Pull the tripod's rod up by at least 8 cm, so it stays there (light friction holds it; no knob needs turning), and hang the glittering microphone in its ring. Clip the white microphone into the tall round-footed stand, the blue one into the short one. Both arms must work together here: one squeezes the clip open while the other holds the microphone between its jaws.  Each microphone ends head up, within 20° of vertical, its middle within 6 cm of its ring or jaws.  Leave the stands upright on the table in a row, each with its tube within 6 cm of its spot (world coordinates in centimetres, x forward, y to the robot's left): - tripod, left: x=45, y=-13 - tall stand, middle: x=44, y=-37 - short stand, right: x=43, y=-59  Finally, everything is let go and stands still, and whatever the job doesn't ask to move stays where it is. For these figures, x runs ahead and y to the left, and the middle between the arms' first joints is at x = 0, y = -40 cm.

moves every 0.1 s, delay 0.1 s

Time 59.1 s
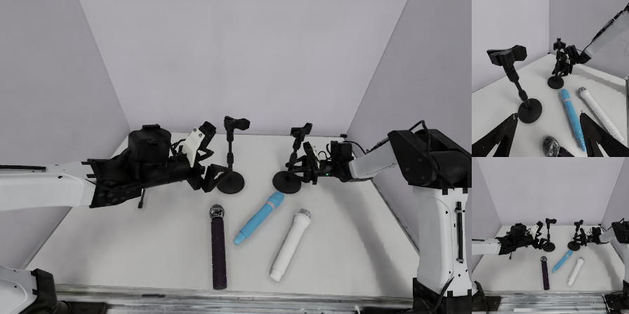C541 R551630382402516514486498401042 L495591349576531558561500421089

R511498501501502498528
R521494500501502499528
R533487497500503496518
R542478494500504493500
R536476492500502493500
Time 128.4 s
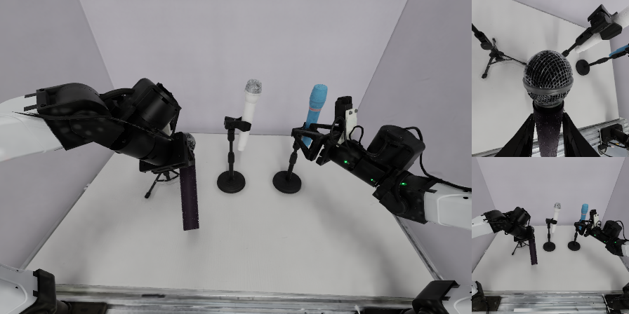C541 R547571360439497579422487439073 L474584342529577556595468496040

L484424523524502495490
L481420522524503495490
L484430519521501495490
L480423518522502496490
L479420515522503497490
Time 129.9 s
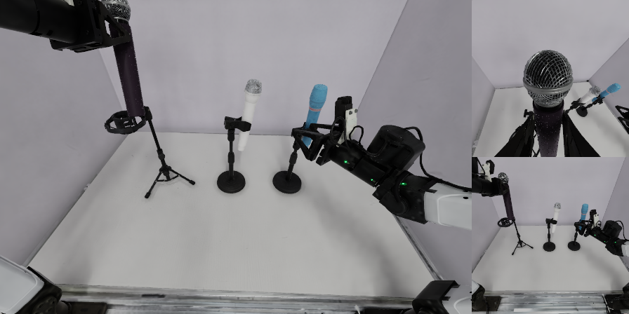C541 R547571360439497579422487439073 L444523367532535588595482473040

L492477505512507507490
L492476506512505505490
L493476506512504504490
L493474505512503502490
L493472505513503502490
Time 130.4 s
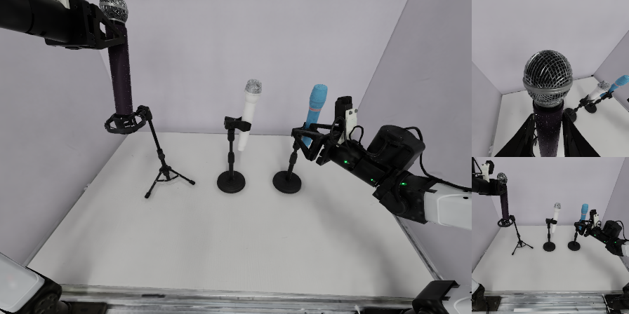C541 R547571360439497579422487439073 L440524370533536587594492467040

L492472506513502501490
L493471506513502501490
L496472505512502500490
L499472504512502500490
L500471502512502499490
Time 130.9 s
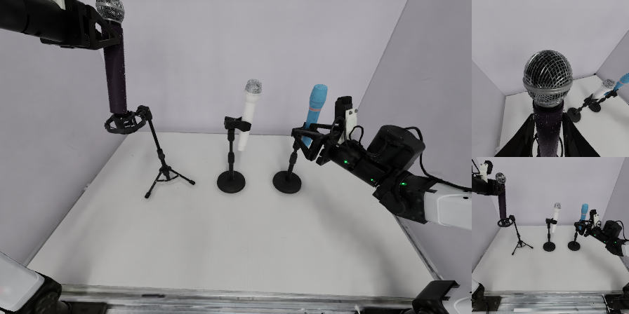C541 R547571360439497579422487439073 L437525371533537587594496466040

L500469501512501498490
L499468500512501498490
L499468500512501498490
L499472500511501498490
L499481501508501498490
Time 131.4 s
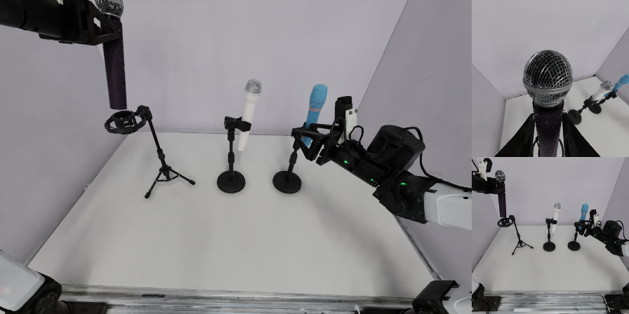C541 R547571360439497579422487439073 L438522372534534588594497465040

L500489501505500499490
L500494499
L500498498
L500500498
L500501498
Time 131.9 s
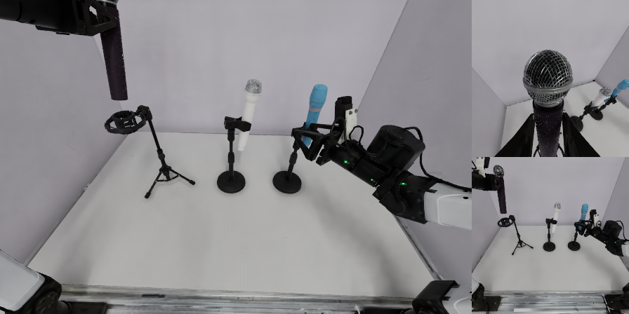C541 R547571360439497579422487439073 L438517373535526590593498464040

L500502498
L500502498
L499502498
L499502498
L499503500
L500505501
L500506502
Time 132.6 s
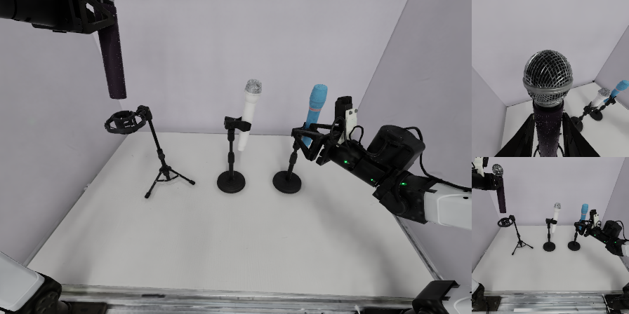C541 R547571360439497579422487439073 L437516372535525590593498464040

L500505502
L499502501
hold
hold
L500506498
L500509496
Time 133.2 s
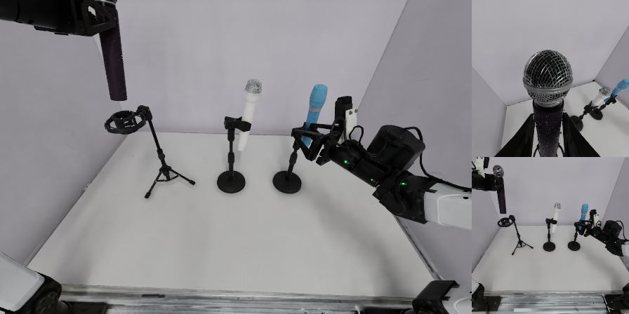C541 R547571360439497579422487439073 L437517372535527590593498464040

L499511495
L499501496503500499490
L499496496505500499490
L500496497506500498490
L500499498505500499490
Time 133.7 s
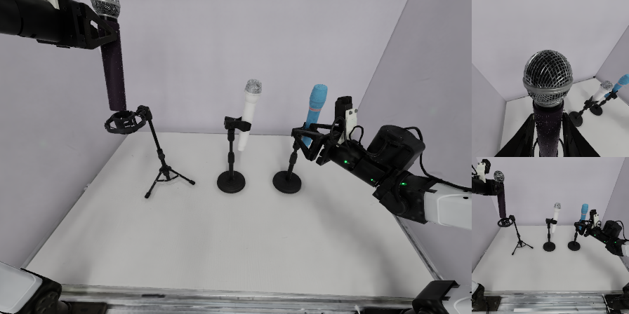C541 R547571360439497579422487439073 L437523370535530589593498464040

L500500498505500499490
L500496499505500499490
L501495500504500499490
L501493501504501499490
L501493501503501499490
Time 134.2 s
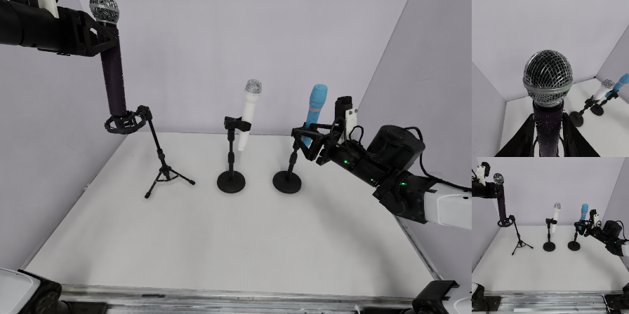C541 R547571360439497579422487439073 L436525369534528590594498465040

L502495501
L502495501
L501496501
L500497501
hold
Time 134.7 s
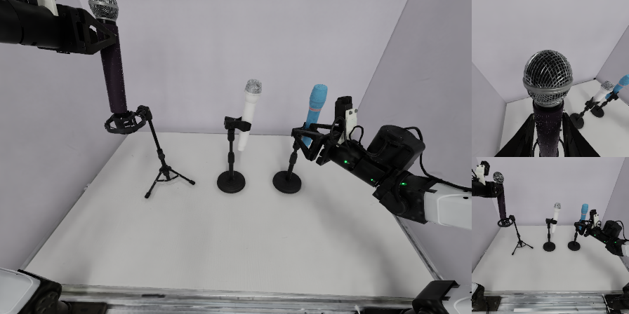C541 R547571360439497579422487439073 L436523369534526590594498465040

hold
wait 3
L502503499
L503506499
L502508499
L501507499
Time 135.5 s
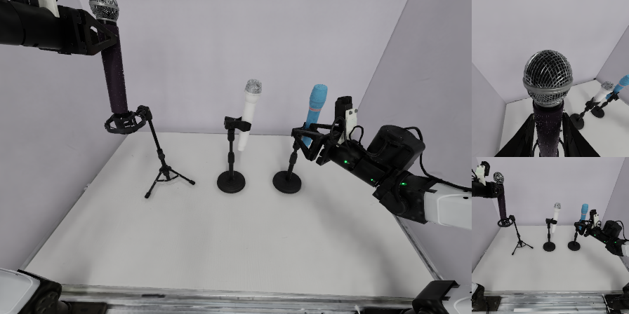C541 R547571360439497579422487439073 L436525370534526590594498465040

L501504499
L501501499
L502500500
L502501501
L503502503
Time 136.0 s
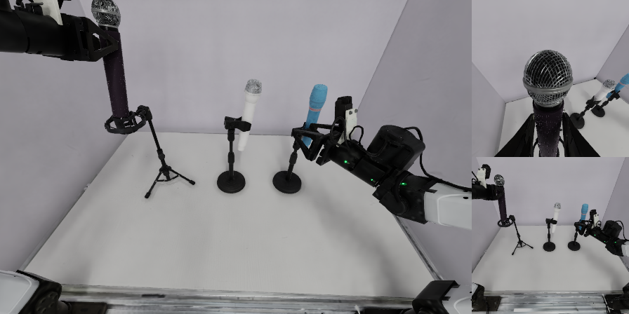C541 R547571360439497579422487439073 L436527369535526590594498465040

L503502504
L504502505
L504504506
L503505503502500499490
L500508499504499499490
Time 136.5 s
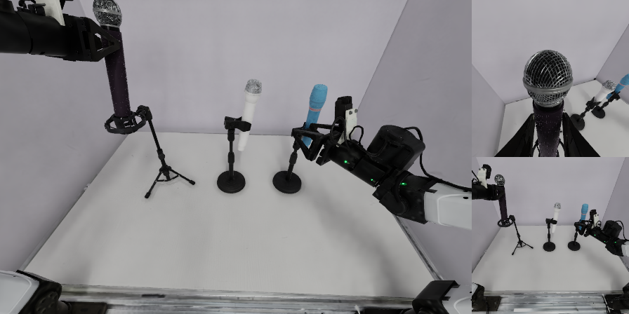C541 R547571360439497579422487439073 L437527370535525590593499464040

L497506492507499498490
L495498487510499496490
L495492486512499496490
L496492490510499496490
L497495494508499496490
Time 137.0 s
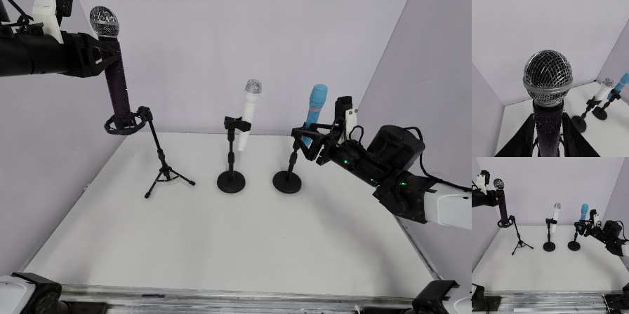C541 R547571360439497579422487439073 L436531366535518592593499464040

L497497496506499497490
L497499496506499497490
L496498494506499497490
L497498494506499497490
L498497497504499497490
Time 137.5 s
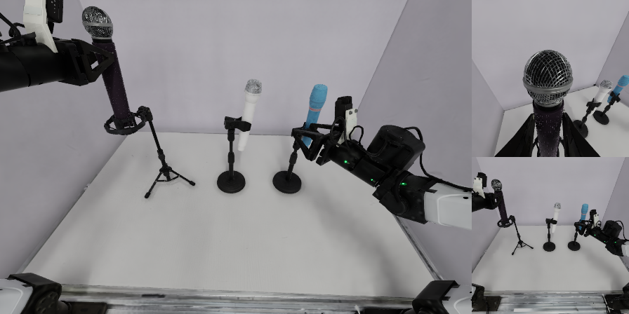C541 R547571360439497579422487439073 L435531363536509593593500464040

L499497500502500498490
L499498502
L499500502
L500500502
L500501502
L500501502
L500501502
L500501502
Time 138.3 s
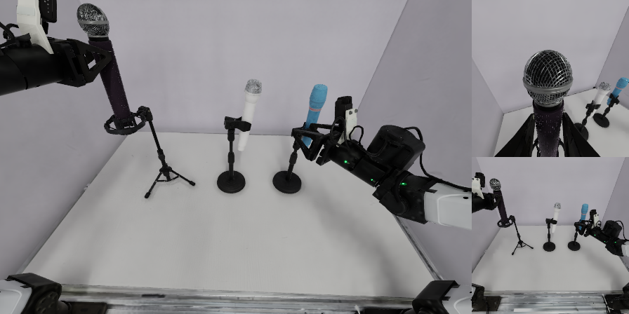C541 R547571360439497579422487439073 L435530362536506593593500464040

L500501502
hold
hold
hold
hold
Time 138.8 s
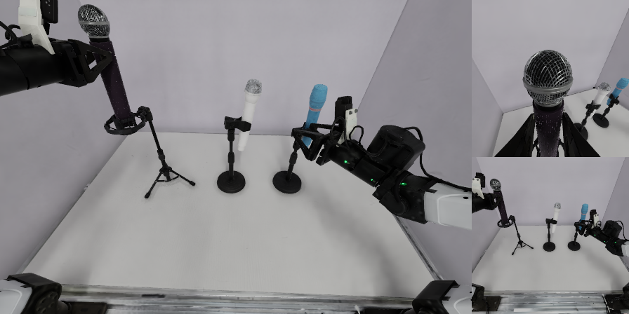C541 R547571360439497579422487439073 L435530363536506593593499464040

hold
L497502496503500498490
L495505492506500497490
L495515491507500497490
L496518490507500497490
L497520492507500498490
L498523495505499498490
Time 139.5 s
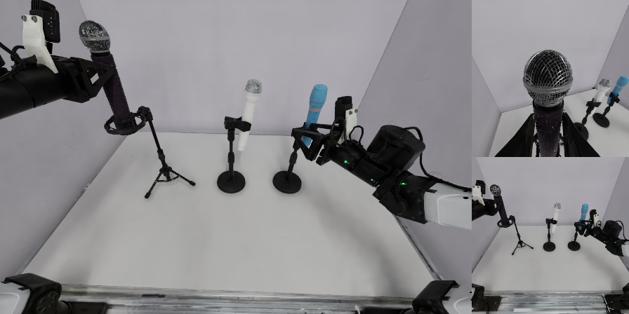C541 R547571360439497579422487439073 L434537361536503593593498464040

L498526496504499499490
L499525496503499499490
L499517496503499500490
L499512497
L499510497
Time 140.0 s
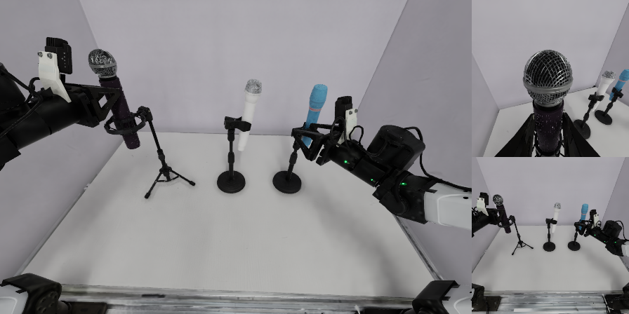C541 R547571360439497579422487439073 L434548360536501593593498464040

L499512498501499500490
L500510498
L500507498500499501490
L500507498
L499509499499499501490
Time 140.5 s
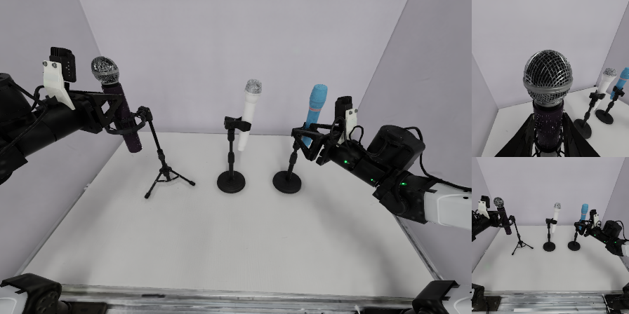C541 R547571360439497579422487439073 L434552360536501593593498464040

L499511500498499502490
L500511501498499502490
L501510500
L501510500
L500509500
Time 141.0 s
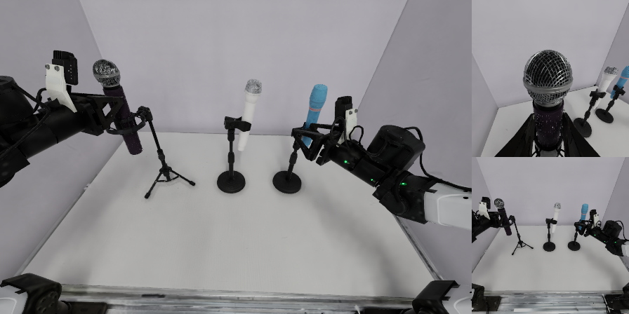C541 R547571360439497579422487439073 L434553360536502593593498464040

L500508500
L500508500
L499506500
L499503500
hold
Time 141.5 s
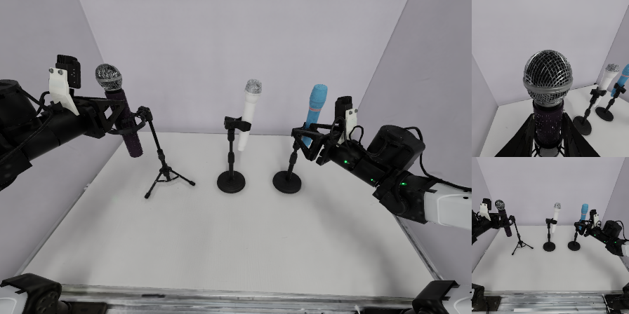C541 R547571360439497579422487439073 L434556360536503593593497464040

hold
hold
L500500499500500500523
L500500500500500500523
L500500500500500500522
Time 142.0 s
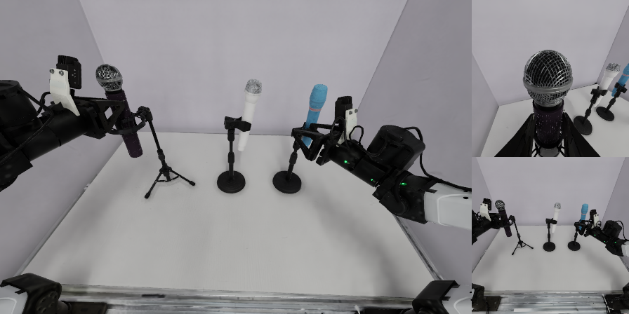C541 R547571360439497579422487439073 L434556360536504593593498464040

L500500500
hold
hold
hold
L495503486502500499519
L489503472505501497519
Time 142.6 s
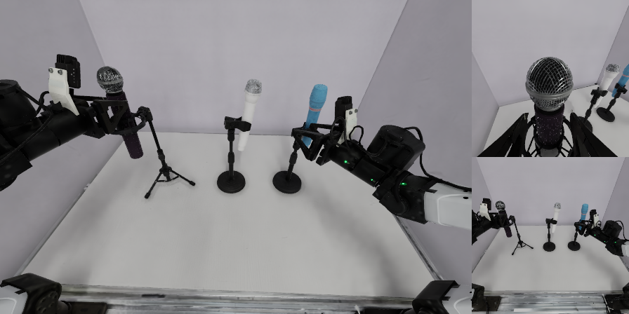C541 R547571360439497579422487439073 L433555360536503593593498464065

L489503471505501497512
L490501470506502498500
L493504476504502499500
L494514479501503500500
L496514484500503501500
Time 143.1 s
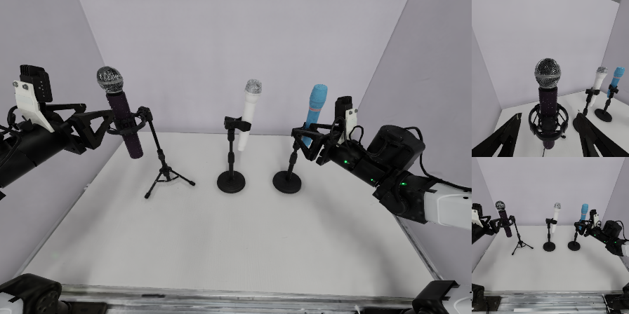C541 R547571360439497579422487439073 L429554347536493593593500464080

L493503482494501502500
L490495479487499503500
L492495483487499503500
L495493488491500502500
L499505495493501501500
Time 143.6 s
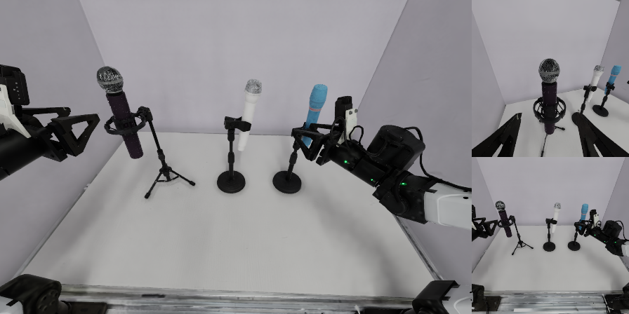C541 R547571360439497579422487439073 L426552341535496594594500465080

L500510499493501501500
L500504499496501500500
L500501499497501500500
hold
L500496499
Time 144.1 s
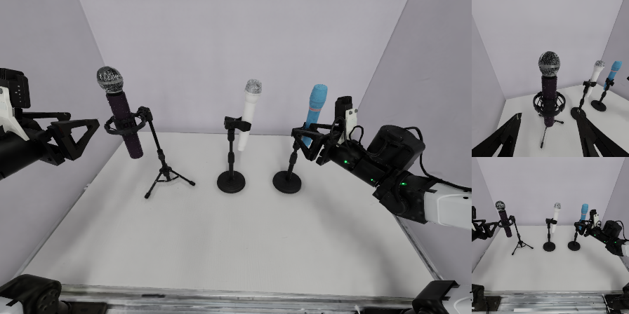C541 R547571360439497579422487439073 L426555340535502594594499465080

L500496500
hold
hold
hold
hold
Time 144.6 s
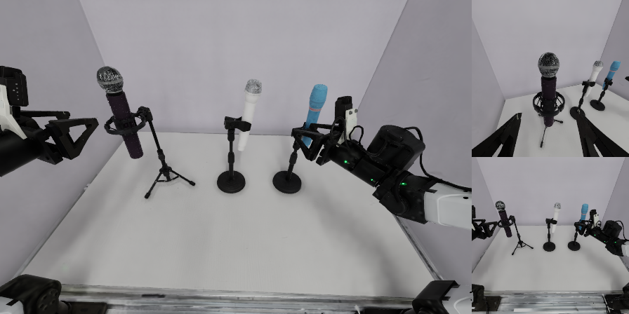C541 R547571360439497579422487439073 L426554340536503593593498464080

hold
hold
hold
hold
hold
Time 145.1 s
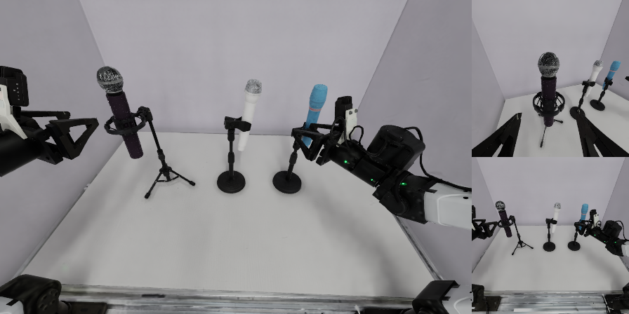C541 R547571360439497579422487439073 L426554340536503593593498464080

hold
hold
hold
hold
hold
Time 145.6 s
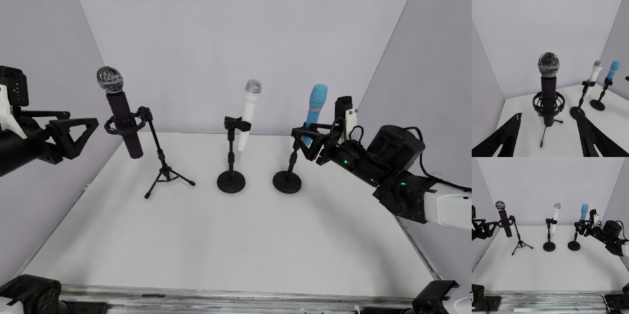C541 R547571360439497579422487439073 L426554340536503593593498464080

hold
hold
hold
hold
hold
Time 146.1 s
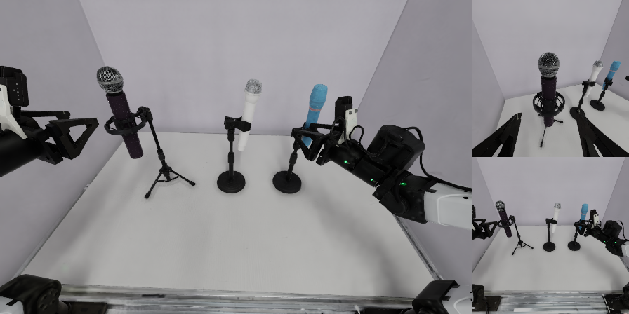C541 R547571360439497579422487439073 L426554340536503593593498464080

done
